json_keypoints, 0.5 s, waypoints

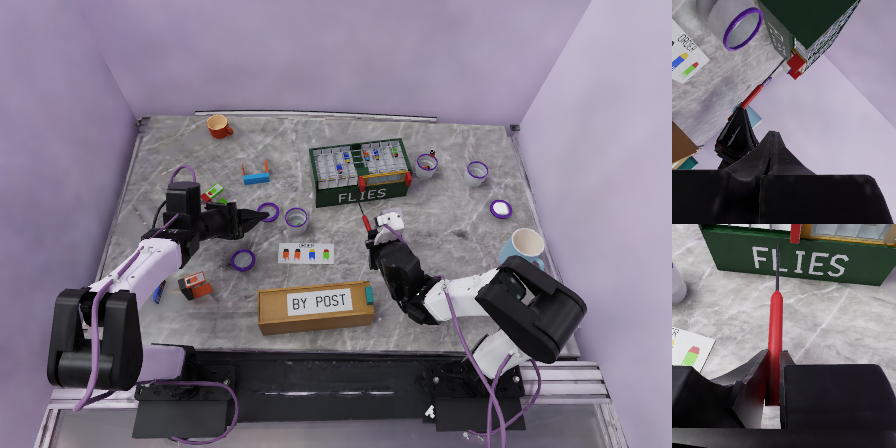R 311 -99 91, 93 24 -28, 26 -96 3, 12. L 332 159 161, 59 -59 -55, 71 6 70, 0. Camera -164 16 965, 51 -3 -86, -1 -100 2
{"right": {"points": [199.6, -128.6, 124.3, 307.0, -84.0, 90.4, 315.2, -114.5, 91.4]}, "left": {"points": [261.6, 229.9, 226.5, 339.3, 159.1, 167.8, 325.1, 158.0, 153.8]}}

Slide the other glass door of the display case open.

{"right": {"points": [206.3, -123.8, 132.4, 316.8, -85.7, 103.1, 321.6, -105.1, 103.1]}, "left": {"points": [261.7, 230.1, 226.6, 339.4, 159.2, 167.9, 325.2, 158.1, 153.9]}}
